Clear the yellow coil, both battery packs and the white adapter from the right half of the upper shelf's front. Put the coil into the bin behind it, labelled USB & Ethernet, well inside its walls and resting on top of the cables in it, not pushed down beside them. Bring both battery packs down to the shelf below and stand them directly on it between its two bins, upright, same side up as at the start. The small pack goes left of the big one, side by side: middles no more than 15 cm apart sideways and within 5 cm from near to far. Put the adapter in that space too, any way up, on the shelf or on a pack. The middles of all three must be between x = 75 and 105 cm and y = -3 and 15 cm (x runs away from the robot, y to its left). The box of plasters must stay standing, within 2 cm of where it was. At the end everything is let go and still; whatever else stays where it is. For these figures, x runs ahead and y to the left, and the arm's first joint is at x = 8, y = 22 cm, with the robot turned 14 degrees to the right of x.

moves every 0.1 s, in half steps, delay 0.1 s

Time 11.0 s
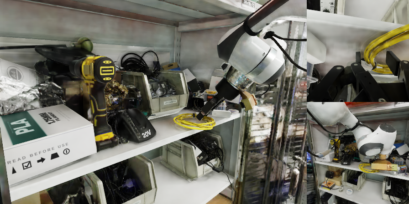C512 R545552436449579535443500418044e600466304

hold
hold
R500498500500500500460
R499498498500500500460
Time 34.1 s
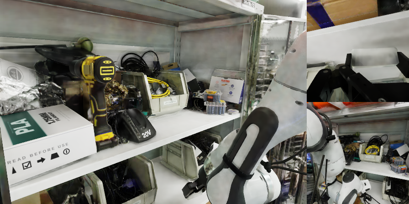C512 R536620416473582551412500452070e586489325

R433528589519498511490
R445522575516498510490
R443524576516498510490
R439526577516498510490
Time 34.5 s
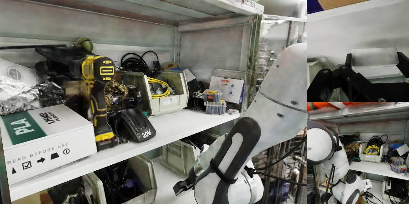C512 R528622424470579554413500451070e583497329

R434526584519498511490
R443524571516498510490
R447526567515498508490
R456524562513498509490
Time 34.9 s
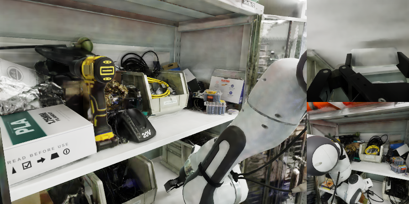C512 R521625433467575557413500450070e580505332

R459520559513498509490
R466518554512500507490
R469516548510500506490
R474514539510500506490
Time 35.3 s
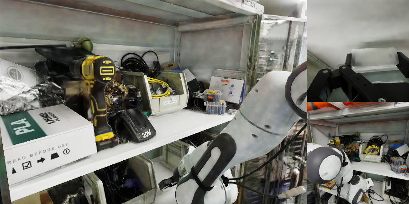C512 R516627438465572560414500450070e578512334

R480516532507500506490
R486520527506500504490
R489524523
R491526522
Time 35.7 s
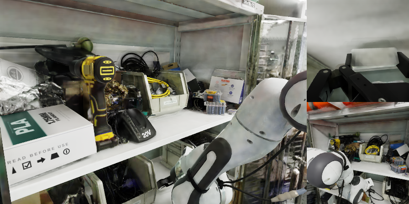C512 R514628441464571561414500449070e577516334

R493524519
R495518518
R499514516
R498510514
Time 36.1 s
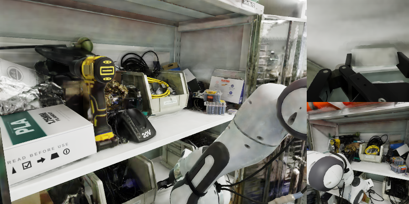C512 R513630442464570561414500449070e577519335

R500508513
R501508511
R501508511
R500508509
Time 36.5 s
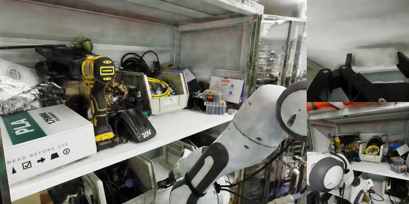C512 R513630442464570562414500449070e577520335

R502506508
R503502505
R502498504
R501496502
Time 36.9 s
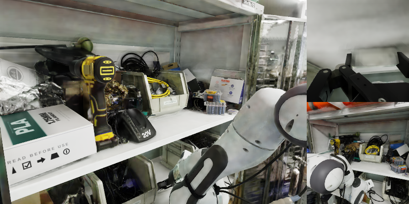C512 R513631443464570562414501449070e577521335

hold
hold
hold
hold
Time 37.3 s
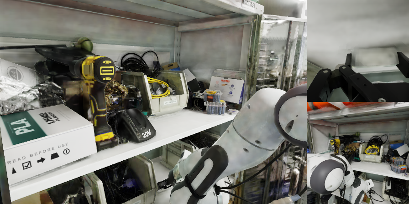C512 R513631443464570562414501449070e577521335

hold
hold
hold
hold
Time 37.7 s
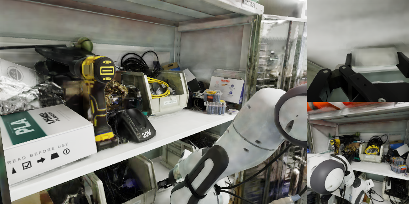C512 R513631444464569562414500450070e577521335

hold
R501500497500500500518
R501500497500500500518
R501500497500500500518
R501500497500500500512
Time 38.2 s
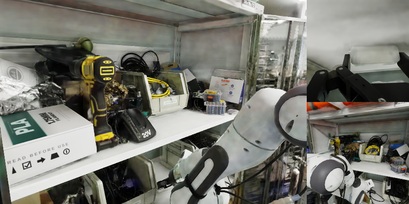C512 R513631444464569563414500450085e577521335

R509484482
R517466470
R535454453495500498500
R551444439491502495500
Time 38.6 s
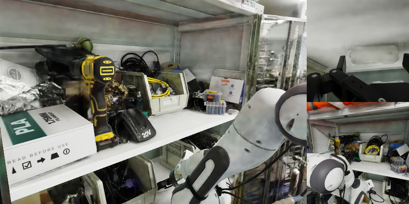C512 R514629442463568564414500450088e578518335

R563438428489502494500
R576444422486504493500
R582452417482506491500
R588460414481506491500
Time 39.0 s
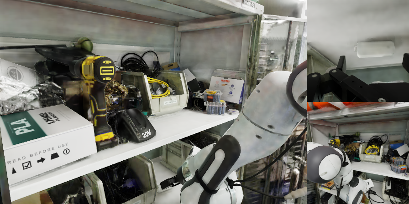C512 R522623435466571562413500451088e581507333

R591462415480506490500
R593464416480506490500
R591464417477506489500
R600446416477508489500
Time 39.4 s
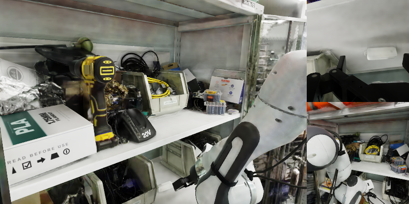C512 R534620426470576558411500454088e586495329

R606426415474510488500
R605396426478510491500
R600374435481510491500
R590358447484510494500
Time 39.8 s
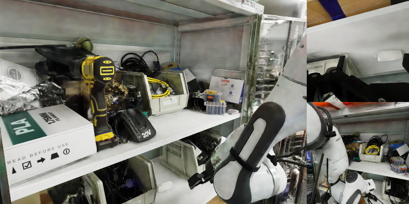C512 R548609419476581554409500459088e593481320

R582352453486510493500
R573350459487510495500
R568352461487510495500
R558352468488514499500
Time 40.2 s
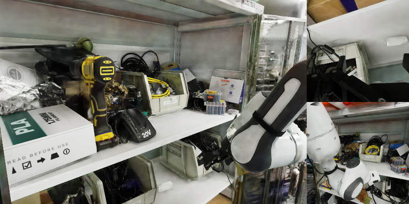C512 R559588417481583552407501464088e601467306

R551352476489518501500
R542352487494526505500
R536354496497534508500
R531356510500540509500
